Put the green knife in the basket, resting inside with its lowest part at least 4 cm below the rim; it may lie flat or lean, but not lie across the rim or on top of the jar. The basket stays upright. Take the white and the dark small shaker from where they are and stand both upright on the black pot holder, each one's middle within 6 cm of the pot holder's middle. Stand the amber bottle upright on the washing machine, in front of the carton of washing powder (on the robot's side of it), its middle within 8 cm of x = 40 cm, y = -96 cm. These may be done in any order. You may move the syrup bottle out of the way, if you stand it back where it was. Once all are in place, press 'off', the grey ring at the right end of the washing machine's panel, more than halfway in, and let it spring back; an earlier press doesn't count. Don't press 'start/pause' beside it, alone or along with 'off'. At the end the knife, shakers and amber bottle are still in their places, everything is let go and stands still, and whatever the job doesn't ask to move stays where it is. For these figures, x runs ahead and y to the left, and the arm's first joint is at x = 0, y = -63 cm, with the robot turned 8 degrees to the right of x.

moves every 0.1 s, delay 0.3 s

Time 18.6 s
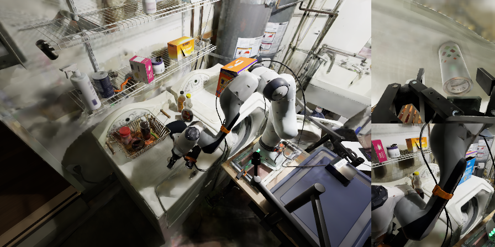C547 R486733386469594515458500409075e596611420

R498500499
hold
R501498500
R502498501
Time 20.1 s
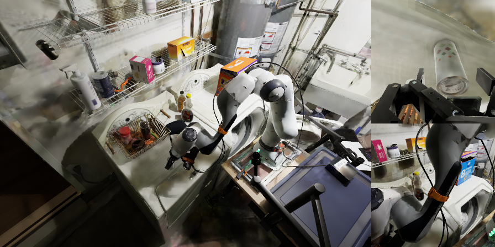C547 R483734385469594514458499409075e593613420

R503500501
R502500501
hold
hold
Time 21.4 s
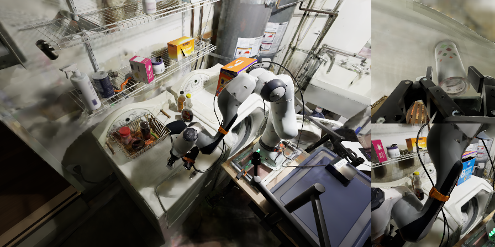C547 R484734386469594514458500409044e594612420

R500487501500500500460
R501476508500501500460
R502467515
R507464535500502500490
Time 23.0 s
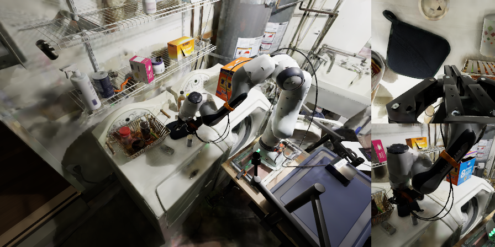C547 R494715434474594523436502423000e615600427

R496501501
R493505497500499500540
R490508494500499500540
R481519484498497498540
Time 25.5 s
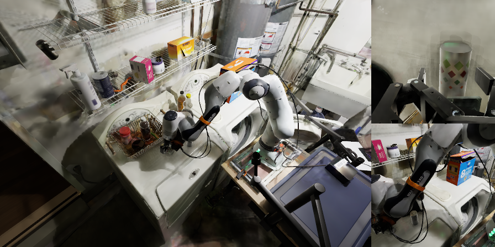C547 R477746416490599507448501414072e584622433

R496503499
R498501500
hold
hold
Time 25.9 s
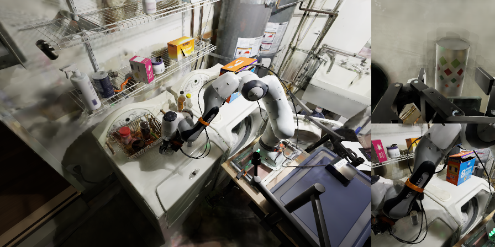C547 R475747416488599507450500413072e583623433

R501498500
R502499500
R502499500
R502499500
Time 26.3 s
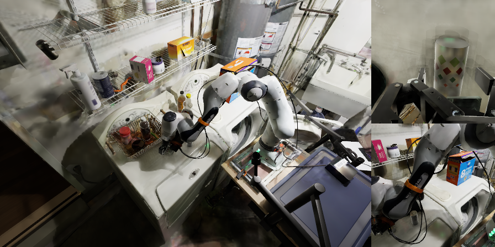C547 R474747416488599507450500413072e583624433

R502499500
R502499500
R502499500
R502499500
R502499500
R502499500
R502499500
R502499500
R502499500
R502499500500501500460
R502499500500501500460
R502499500500501500460
R502499500500501500460
R502499500500501499460
R502499500500501499460
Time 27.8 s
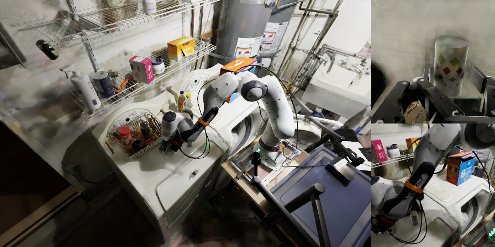C547 R474747416488599507450500413051e583624433

R501499500500501500460
R501499500500501500460
R501492499
R501486499
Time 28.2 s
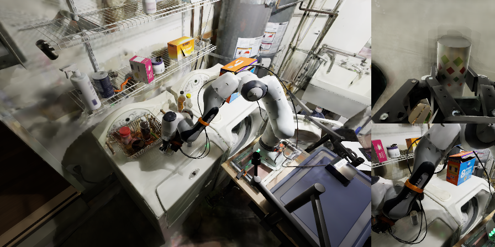C547 R475747416488599507450500413041e583624433

R499477491500507499490
R499471483500514499490
R498471472500527499490
R496474464500537499490
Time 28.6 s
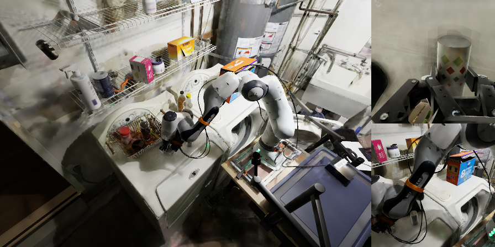C547 R474745416487599507448499414041e584622432

R494481458500547499490
R492489455500553499490
R491497457500554499490
R489504459500552499490
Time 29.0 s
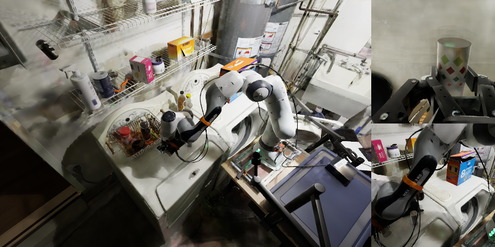C547 R476737407490599510424499436041e585620426

R488513465499547499490
R487520469499543499490
R487524474499536499490
R487526477499531499490
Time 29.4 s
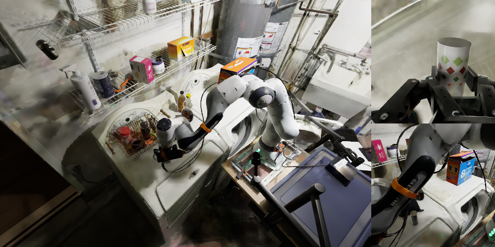C547 R476735393498599514401499489041e583623417

R488526480499523499490
R489526482499516498490
R490522487499509498490
R490520491499505498490
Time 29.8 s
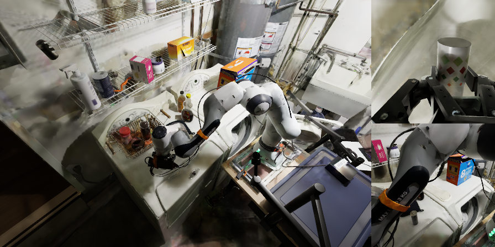C547 R476740388501599514402499517041e580627413

R491516494
R491513495
R492510495
R492508494
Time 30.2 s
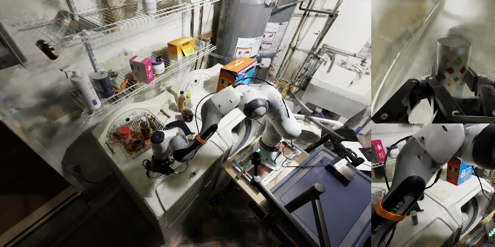C547 R475744386503599514403499525041e578630411

R493507494
R493507494
R493507494
R493506495
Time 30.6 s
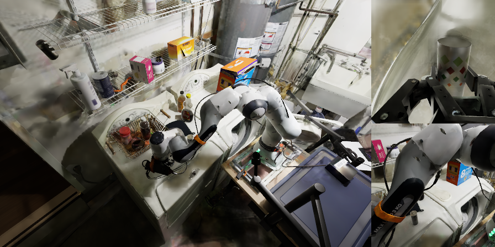C547 R475745386503599514403499525041e577632411

R494504497
R495501499
R497498500
R499498501
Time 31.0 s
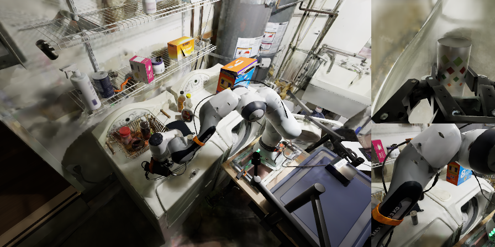C547 R474747384504599513403500526041e576634410

hold
R501499501
R502499501
R502499501
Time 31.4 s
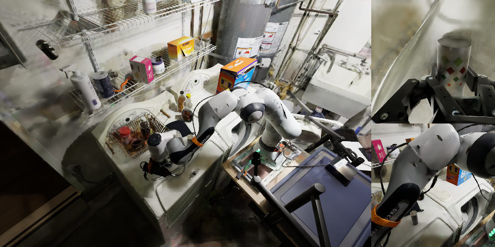C547 R473747384504599513403500526041e576635410

R502499501
R502499500
R502499501
R502499501
R502499501
R502499501
R502499501
R502499501
R502499501
R502499500
R502499500
R502499500500500500529
R502499500500500500529
R501499500500500500529
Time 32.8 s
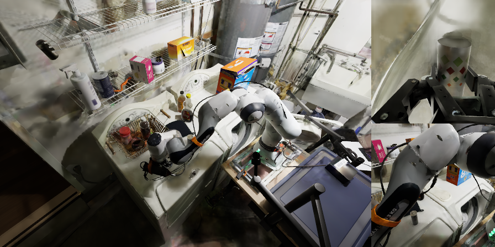C547 R473747384504599513403501525041e576635410

R501499500500500500522
R501501501498500501513
R501503501495500501505
R500503501487500504500
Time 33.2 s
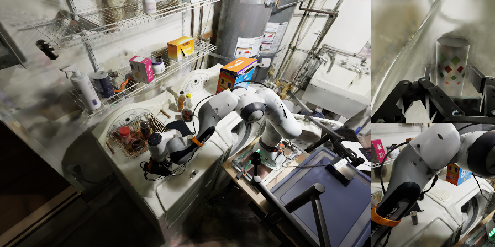C547 R473746384504599513403500525066e576634410

R498502501480500506500
R498500503473500508500
R500498505469500509500
R501497505467500510500
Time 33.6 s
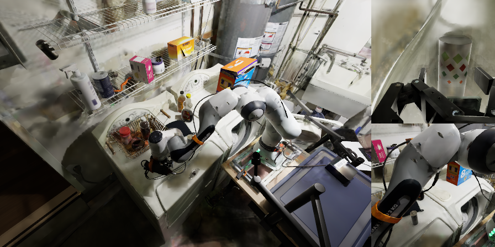C547 R473747384503600504403502526071e577632414

R502497505467500511500
R501497503468500511500
R500497502468501511500
R497497501469501511500
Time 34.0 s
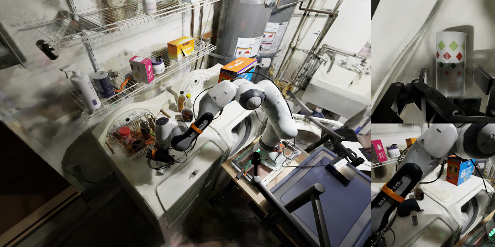C547 R473747386495596471403503525071e579629428

R493499501470502510500
R490501501477502509500
R487501500482503507500
R485501498489503505500
